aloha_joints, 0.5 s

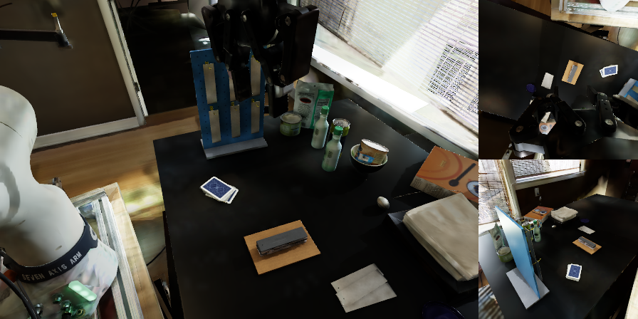R joints -9 -43 -14 -140 -13 104 -22, 317 -174 482, 8 -9 -99, -11 99 -10, 58. Camera 160 -400 626, 37 66 -65, 86 -51 -2
[-0.151, -0.755, -0.237, -2.447, -0.227, 1.819, -0.387, 0.66]

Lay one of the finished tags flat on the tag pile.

[-0.133, -0.469, -0.229, -2.262, 0.045, 1.614, -0.127, 0.63]
